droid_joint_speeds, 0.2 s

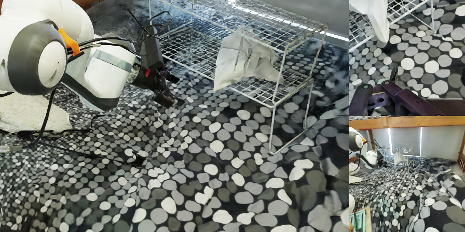R joints 68 35 -1 -95 -80 141 -52, 688 -397 226, 24 -78 -58, -96 -13 -24, 88. Camera -371 -356 898, 81 -2 -58, -2 -100 0

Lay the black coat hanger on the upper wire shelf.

[-0.30, 0.00, 0.45, 0.11, 1.31, -0.38, -0.68, 0.00]
